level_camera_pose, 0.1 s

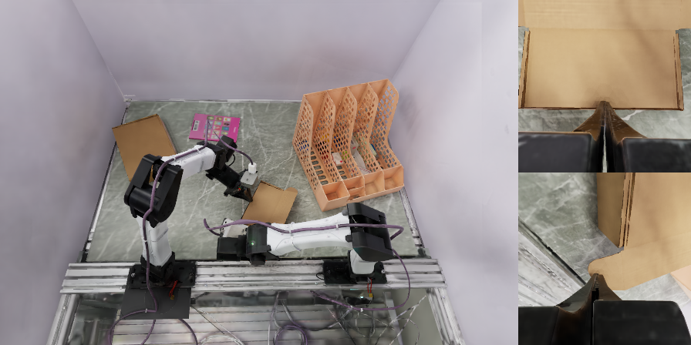R 52 876 266, -2 89 46, 36 -43 83, 0. L 3 879 420, 77 52 -37, -42 -2 -91, 0. Camera 949, 3 86 51, 100 -4 0
R513719316498589546536457583000 L501720355577552463458498409000

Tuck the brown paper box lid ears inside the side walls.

R514722317499586551536453581000 L501720356576554464458499409000
